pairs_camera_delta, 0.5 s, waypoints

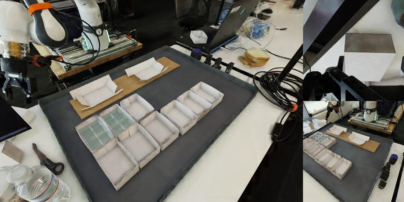R -516 1 572, -12 96 25, 98 15 -12, 82. Camera 469, 1 -70 -72

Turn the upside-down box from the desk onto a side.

position x=+0 y=+3 z=+4 rotation rx=-2.8 ry=+0.7 rz=+0.5 grip=+6
